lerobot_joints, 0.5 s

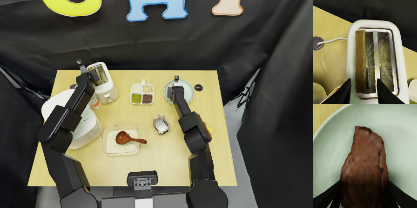R joints -52 8 36 -37 -36 -19 58, 658 -200 28, 40 -2 -92, -8 -100 -1, 59. L joints 72 -30 -68 60 80 45 -47, 690 307 223, 62 9 -78, 33 -93 15, 34. Camera 63 -35 1149, 42 -3 -91, -6 -100 0
{"right_j1.pos": -52.0, "right_j2.pos": 8.5, "right_j3.pos": 35.9, "right_j4.pos": -37.3, "right_j5.pos": -35.8, "right_j6.pos": -18.5, "right_j7.pos": 58.2, "right_grip.pos": 59, "left_j1.pos": 72.2, "left_j2.pos": -30.3, "left_j3.pos": -68.4, "left_j4.pos": 59.5, "left_j5.pos": 79.8, "left_j6.pos": 44.7, "left_j7.pos": -47.3, "left_grip.pos": 34}

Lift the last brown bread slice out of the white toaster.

{"right_j1.pos": -43.6, "right_j2.pos": 20.7, "right_j3.pos": 35.9, "right_j4.pos": -70.0, "right_j5.pos": -34.3, "right_j6.pos": -22.7, "right_j7.pos": 71.5, "right_grip.pos": 56, "left_j1.pos": 74.7, "left_j2.pos": -21.6, "left_j3.pos": -68.7, "left_j4.pos": 33.7, "left_j5.pos": 81.2, "left_j6.pos": 29.6, "left_j7.pos": -47.2, "left_grip.pos": 34}
